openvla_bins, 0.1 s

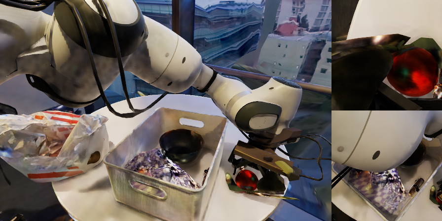R 271 227 669, -7 86 50, -83 -33 45, 84. Camera 544, -2 -89 -46

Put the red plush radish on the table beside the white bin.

128 121 124 128 128 128 254
